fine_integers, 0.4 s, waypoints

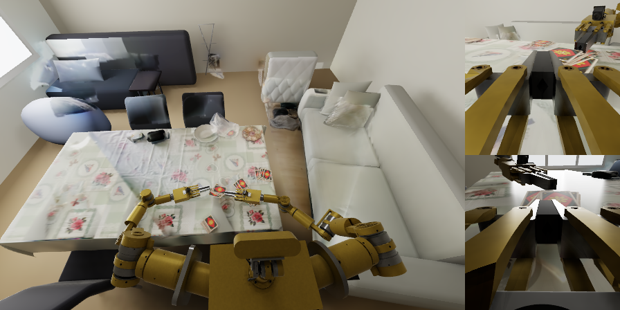R 454 106 63, 26 95 -17, 96 -27 0, 0. L 499 238 68, 27 -96 -8, -96 -27 0, 0. Camera -111 80 1201, 62 -2 -79, -4 -100 -1
45383,10567,6278,-15525,-11767,-12984,0,49895,23830,6801,14767,-11180,13666,0

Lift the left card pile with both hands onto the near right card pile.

44904,8268,6176,-15459,-11719,-13028,0,49210,21408,6866,14763,-11200,13581,0
